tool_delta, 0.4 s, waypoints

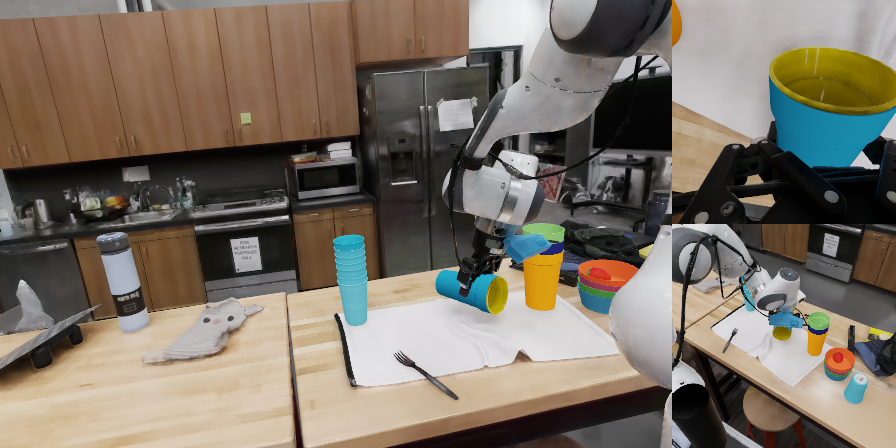R 288 423 856, -24 96 16, -77 -8 -64, 79. Camera 494, -3 25 97, 99 10 0

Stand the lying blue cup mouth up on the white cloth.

R507505490500502501460
